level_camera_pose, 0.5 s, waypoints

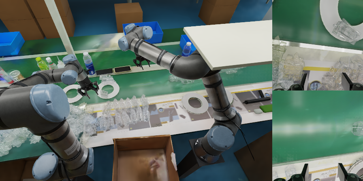R 75 755 853, 37 91 -19, 92 -33 23, 52. L -306 834 639, 26 96 -12, 91 -20 35, 60. Camera 960, 0 77 63, 100 0 0
R519689463537591481592467523052 L424708410526596488591480535060

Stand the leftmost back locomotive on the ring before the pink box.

R519689463537591481591467524052 L445705391500600500594500466060
